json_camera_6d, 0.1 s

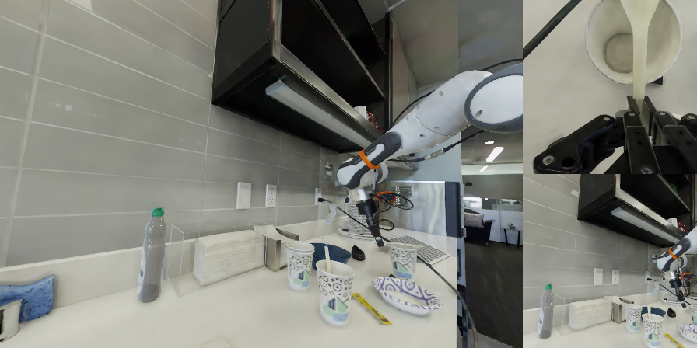R 464 269 668, 22 94 -26, -55 -10 -83, 10. Camera 298, 6 -99 8
{"arm": {"position": [0.464, 0.269, 0.668], "rotation": [0.807, -0.324, -0.493, -0.547, -0.099, -0.831], "gripper": 0.010}}

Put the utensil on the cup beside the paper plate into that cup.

{"arm": {"position": [0.466, 0.249, 0.668], "rotation": [0.825, -0.231, -0.515, -0.547, -0.102, -0.831], "gripper": 0.000}}
